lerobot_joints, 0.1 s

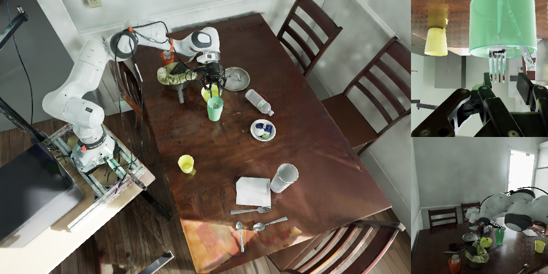R joints 25 65 -47 -71 -12 91 121, 581 -254 181, -57 -69 -44, 77 -64 0, 38. Camera -47 -800 1296, 33 32 -89, 71 -71 1
{"j1.pos": 24.6, "j2.pos": 65.5, "j3.pos": -47.3, "j4.pos": -70.6, "j5.pos": -11.5, "j6.pos": 90.8, "j7.pos": 120.6, "grip.pos": 43}

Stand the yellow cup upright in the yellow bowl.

{"j1.pos": 28.2, "j2.pos": 58.0, "j3.pos": -48.6, "j4.pos": -79.0, "j5.pos": -12.9, "j6.pos": 94.0, "j7.pos": 117.7, "grip.pos": 42}
